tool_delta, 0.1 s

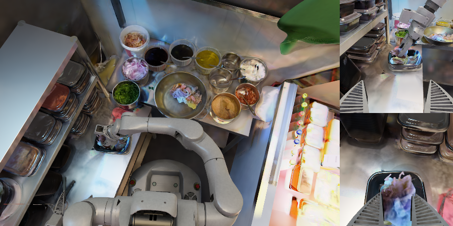R -366 1274 313, -46 88 7, 14 0 99, 54. L -431 1129 7, 11 57 82, 99 0 -14, 119. Camera 1407, 0 94 34, 100 0 0

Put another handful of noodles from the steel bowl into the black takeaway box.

R504495502501500499499 L500500500
